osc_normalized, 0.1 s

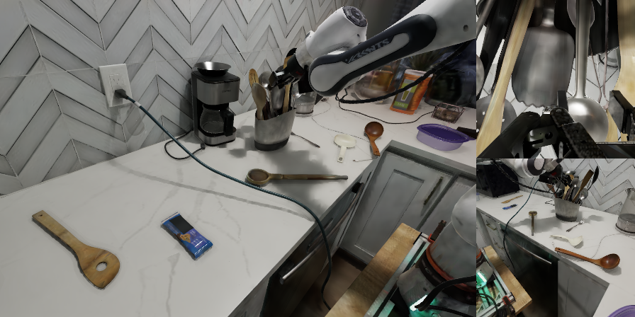R 658 -39 231, 71 -8 -70, 11 99 0, 39. Camera 77 617 468, 64 -55 -54, -62 -78 6

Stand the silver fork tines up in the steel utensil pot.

[-0.037, 0.002, 0.042, 0.000, 0.000, 0.000, 0.06]
